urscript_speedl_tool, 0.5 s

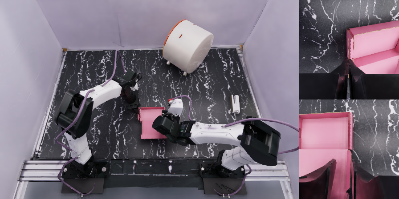R 71 887 407, -10 58 81, 99 15 2, 27. L -70 914 476, 29 95 14, 96 -29 3, 1. Camera 966, -1 86 51, 100 1 0

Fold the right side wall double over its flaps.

speedl(in_tool([-0.024, -0.001, 0.011, 0.00, 0.00, -0.03]), a=5) # right
rq_move(178) # right
speedl(in_tool([0.000, 0.000, 0.000, 0.00, 0.00, 0.00]), a=5) # left
rq_move(253) # left
